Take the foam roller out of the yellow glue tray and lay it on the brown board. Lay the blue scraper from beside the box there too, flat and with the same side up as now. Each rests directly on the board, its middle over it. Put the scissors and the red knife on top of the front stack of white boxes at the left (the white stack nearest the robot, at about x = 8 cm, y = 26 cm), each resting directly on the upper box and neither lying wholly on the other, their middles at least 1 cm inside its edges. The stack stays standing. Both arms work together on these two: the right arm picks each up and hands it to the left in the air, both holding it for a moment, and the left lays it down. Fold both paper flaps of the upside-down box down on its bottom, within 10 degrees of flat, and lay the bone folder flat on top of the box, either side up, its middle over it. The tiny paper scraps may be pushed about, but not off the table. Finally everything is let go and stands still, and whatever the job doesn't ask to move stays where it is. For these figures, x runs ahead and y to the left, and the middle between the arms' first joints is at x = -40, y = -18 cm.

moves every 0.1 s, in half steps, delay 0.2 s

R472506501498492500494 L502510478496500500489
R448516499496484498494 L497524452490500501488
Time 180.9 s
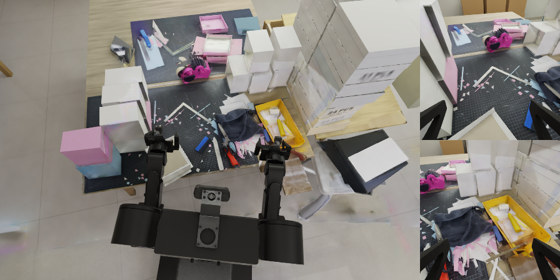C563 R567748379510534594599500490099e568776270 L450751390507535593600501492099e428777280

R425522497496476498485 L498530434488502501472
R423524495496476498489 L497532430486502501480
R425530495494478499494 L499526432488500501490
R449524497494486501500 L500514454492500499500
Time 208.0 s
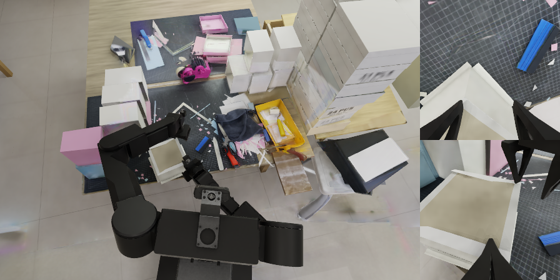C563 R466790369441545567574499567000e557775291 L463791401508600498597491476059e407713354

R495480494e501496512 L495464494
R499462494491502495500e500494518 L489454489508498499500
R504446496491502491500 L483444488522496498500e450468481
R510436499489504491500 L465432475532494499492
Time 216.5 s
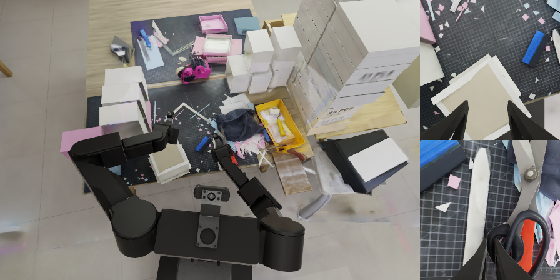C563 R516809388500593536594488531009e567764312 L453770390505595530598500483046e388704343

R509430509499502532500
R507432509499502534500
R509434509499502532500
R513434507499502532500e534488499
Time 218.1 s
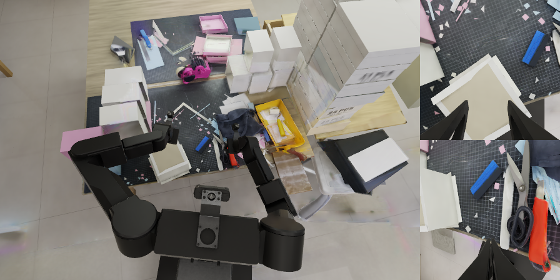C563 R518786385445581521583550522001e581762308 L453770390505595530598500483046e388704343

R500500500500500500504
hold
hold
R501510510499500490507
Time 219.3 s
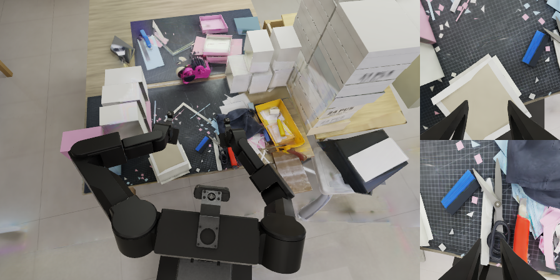C563 R516795397478595521596517523026e574752324 L453770390505595530598500483046e388704343

R503536512496502484500e482480526
R509532507499502488500e492484519
R508530503497500490500
R506524503499500492500
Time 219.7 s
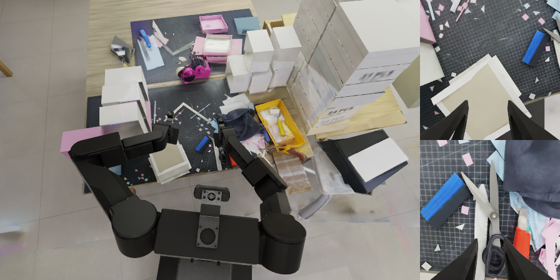C563 R514802399489597519597507522030e568750330 L453770390505595530598500483046e388704343

R500518504499500494500
R496514504499500494500
R498514504499500494500
R501514506501500494500
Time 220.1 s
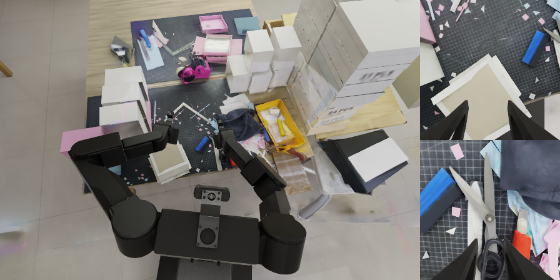C563 R515807399492598518598504521030e567749331 L453770390505595530598500483046e388704343

R503512506
R500506504e497488510
Re499488510
R504498504
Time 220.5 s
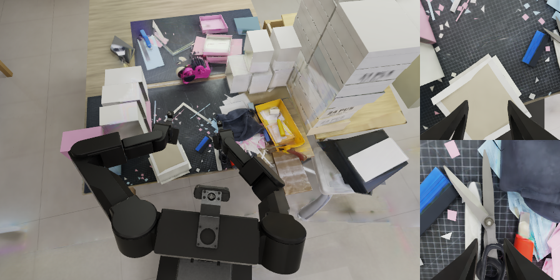C563 R515809400494598519598502521030e566749332 L453770390505595530598500483046e388704343

R507498505
R507498505
R504498504
R504500504
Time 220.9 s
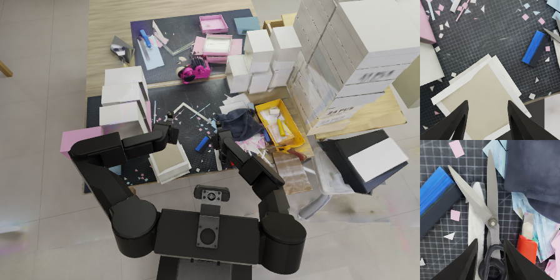C563 R514809400494598519598501522030e566748333 L453770390505595530598500483046e388704343

R502500502
hold
hold
hold
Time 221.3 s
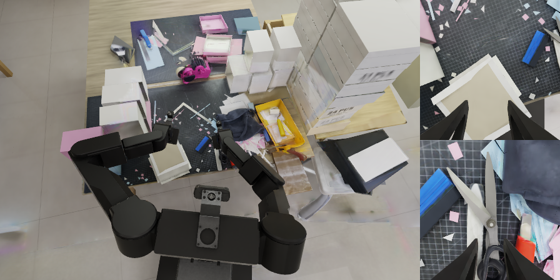C563 R514809400495598519598501522030e566748333 L453770390505595530598500483046e388704343

R502512500
R504526502500500498500
R504532498
R499530494
R489520493
R487516491
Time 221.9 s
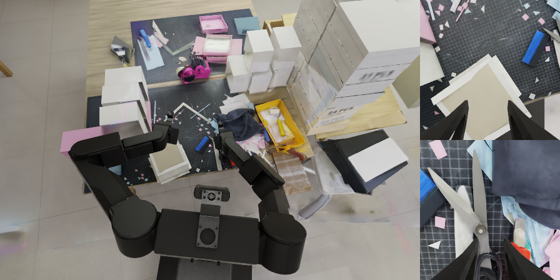C563 R518813402497598520598499521030e565748333 L453770390505595530598500483046e388704343

R489516491
R491520491
R493518489
R493518487
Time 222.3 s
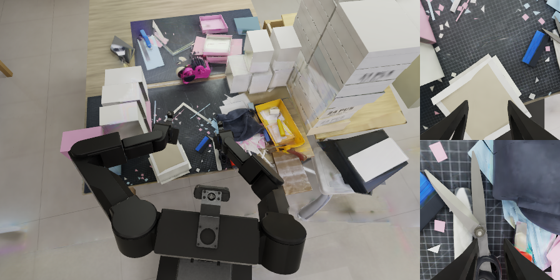C563 R517813403497598521598499521030e564748333 L453770390505595530598500483046e388704343

R494518484494502501492
R494518484494502501492
R497518486496500500495
R501518488
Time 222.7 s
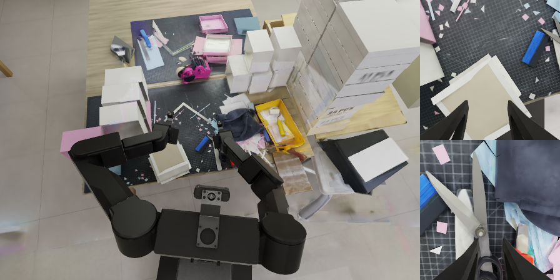C563 R516813403496598521598499522022e564747333 L453770390505595530598500483046e388704343

R503518486
R503518486
R503518488496502500486
R503518486496502500486
R505518485496502498493
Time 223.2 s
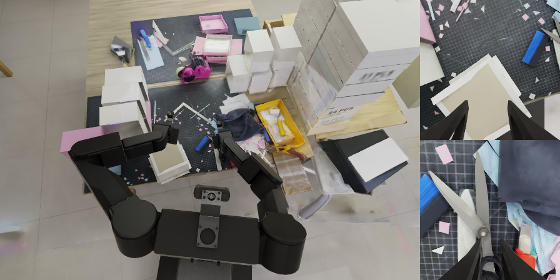C563 R515813403496598521598499522015e564748333 L453770390505595530598500483046e388704343

R503516488
R503516488
R503516488
R503502488
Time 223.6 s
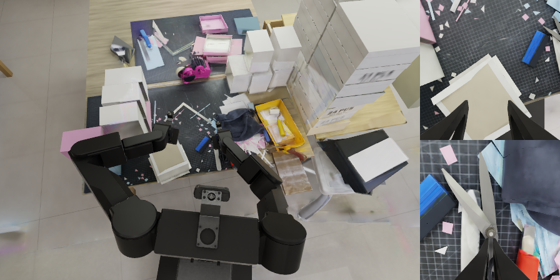C563 R515813403495598521598500522005e563748333 L453770390505595530598500483046e388704343

R503488488
R501466490
R500446496
R493432511506496503500
R485430513508494503500
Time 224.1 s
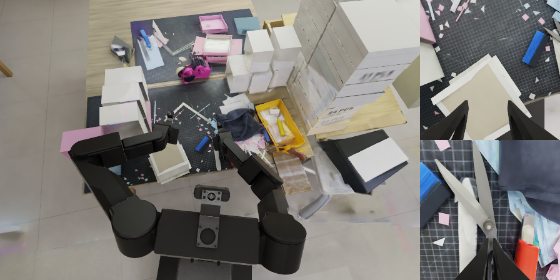C563 R517811399498599516598499519005e565748333 L453770390505595530598500483046e388704343

R490438517508496503500
R494446521508498501500
R498462516506498501500e512476517
R495470515508498501500e510480515
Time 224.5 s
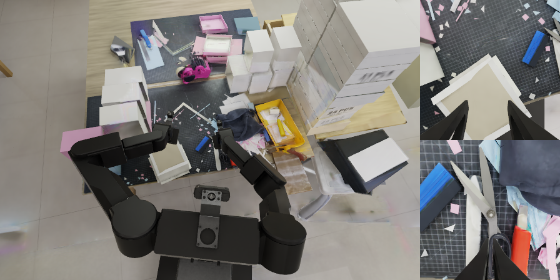C563 R516804399497599516598500520005e567746333 L453770390505595530598500483046e388704343

R499474514508496499500
R495476515506496501500
R493476513506498501500
R495476515506498501500
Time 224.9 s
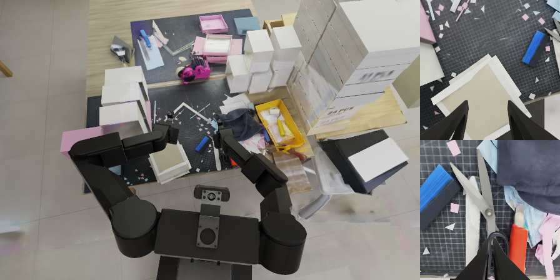C563 R516804399497599516598500520005e568745334 L453770390505595530598500483046e388704343

R495480511
R499488506
R500496502
hold
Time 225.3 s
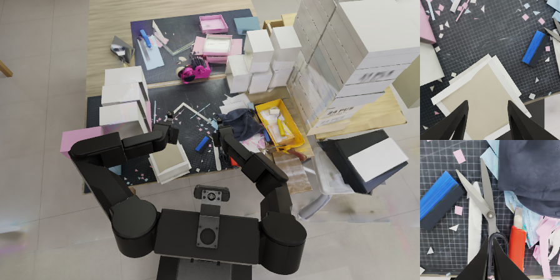C563 R515801400496598518598500521005e569744335 L453770390505595530598500483046e388704343

hold
R514498483504498502508
R529500463508498501508
R543506442512496503518
R539518426511494505514
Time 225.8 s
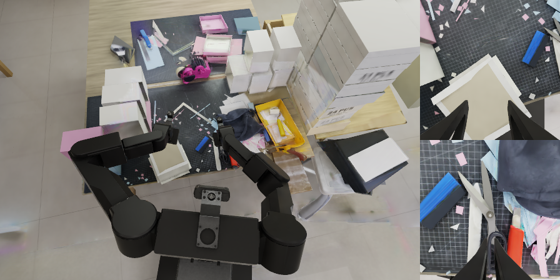C563 R518798399496597523598499522012e573745332 L453770390505595530598500483046e388704343

R530512433509492505508
R525504443509492505514e556508454
R521500450511494505514e550504459
R523506450506494503508
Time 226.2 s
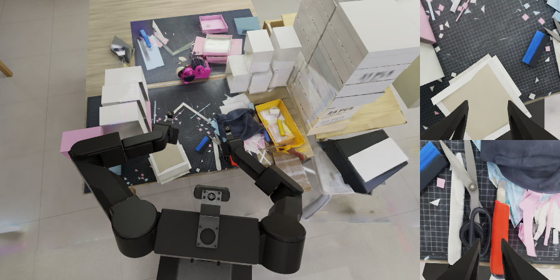C563 R526800389493595531597500524030e585749322 L453770390505595530598500483046e388704343

R515514450502496502500
R507510465
R502514478502496502505
R502520482502498502505
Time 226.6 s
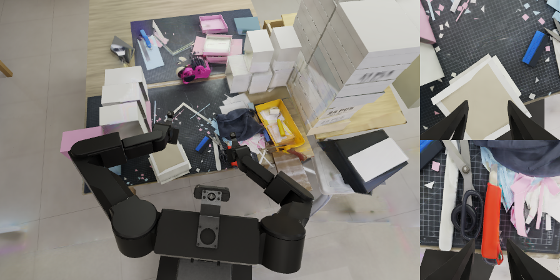C563 R531800382491594534596500526038e593749316 L453770390505595530598500483046e388704343

R506528475
R506526479498498500500
R502520484
R506522483
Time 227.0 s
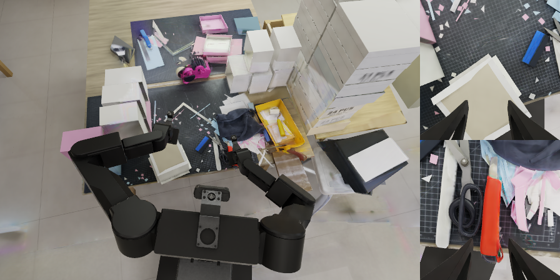C563 R531802380490593536596500527042e594750314 L453770390505595530598500483046e388704343

R504522482500500500500
R502520484
R503514486
R501510490
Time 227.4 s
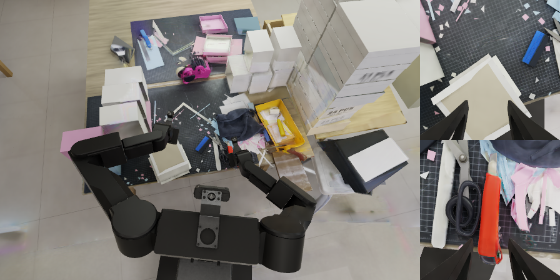C563 R533805379490592538596500527042e595751312 L453770390505595530598500483046e388704343

R499508492
R499508492
R499508492
R499508492
R499506494
hold
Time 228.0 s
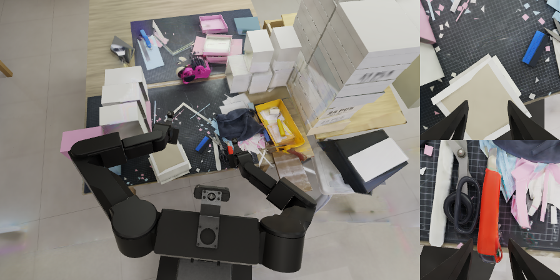C563 R533805378490592537596500527042e595751311 L453770390505595530598500483046e388704343

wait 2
R500514498498502500500
R498526498498506502500
R498534496498506502500
R498538496
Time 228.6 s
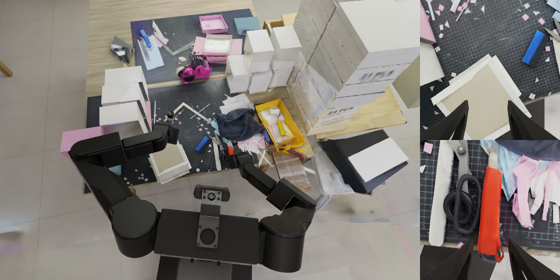C563 R533807378490592538596500527042e595752311 L453770390505595530598500483046e388704343

R494532501
R494530503
R496522500
R496514498
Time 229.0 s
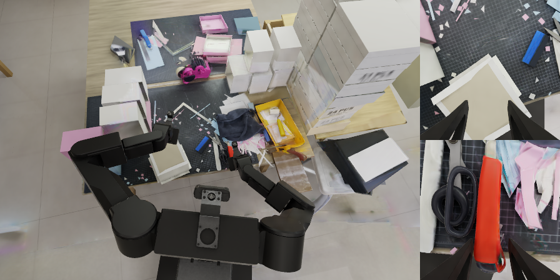C563 R533812378490592538597499526042e593754309 L453770390505595530598500483046e388704343

R494506501496502500477
R494504501498502500477
R494502503498500502487
R494502503498500502489
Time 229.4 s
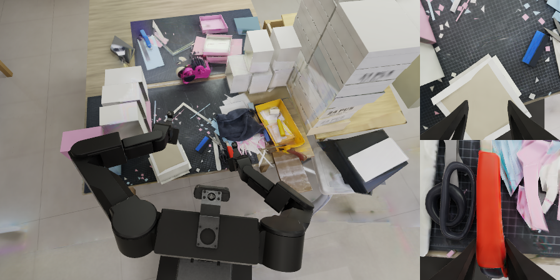C563 R533814377491592537597500525031e593754309 L453770390505595530598500483046e388704343

R494502503498500500489
R496502502500502500489
R498486500
R500474498
